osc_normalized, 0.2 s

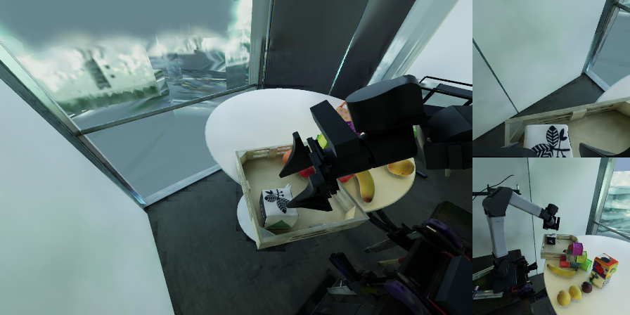R 391 226 136, 48 68 -56, 82 -57 2, 74. Camera 307 422 423, 58 -39 -72, -56 -83 0

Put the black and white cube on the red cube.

[0.002, 0.008, -0.033, 0.006, -0.007, 0.006, -1.00]
